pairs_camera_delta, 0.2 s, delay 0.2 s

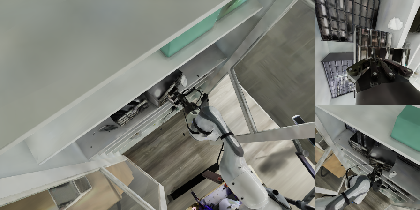R 113 -63 1036, -58 -64 50, 26 44 86, 8. Camera 1124, 0 -24 -97

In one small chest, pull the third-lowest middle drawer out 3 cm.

position x=+0 y=+0 z=+0 grip=+22
